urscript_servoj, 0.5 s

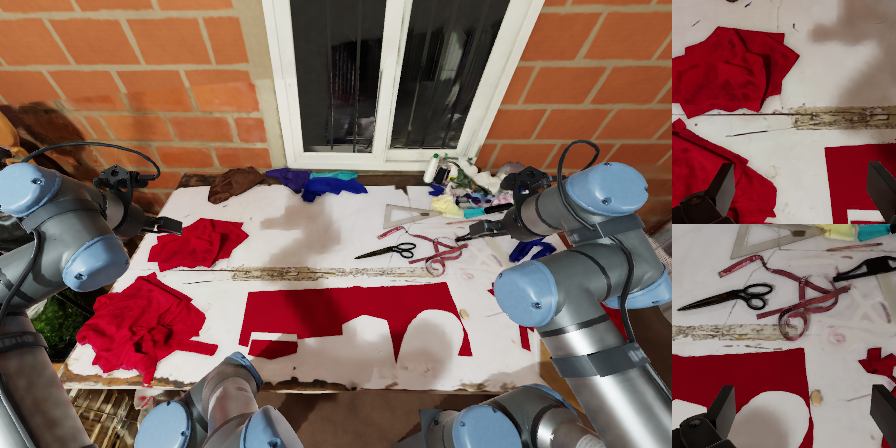R joints -72 -54 -111 -77 81 14, 376 -404 427, 48 -2 -88, 1 -100 2, 87. L joints -45 -54 -109 -84 70 40, 380 406 434, 50 1 -87, 0 -100 -1, 87. Camera -57 -35 939, 67 2 -74, 1 -100 -1
servoj([-1.2630, -0.9504, -1.9370, -1.3524, 1.4162, 0.2419]) # right
rq_move(0) # right
servoj([-0.7825, -0.9465, -1.9101, -1.4613, 1.2200, 0.7035]) # left
rq_move(1) # left

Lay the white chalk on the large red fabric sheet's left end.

servoj([-1.4073, -0.9995, -2.0649, -1.2407, 1.5563, -0.1543]) # right
rq_move(96) # right
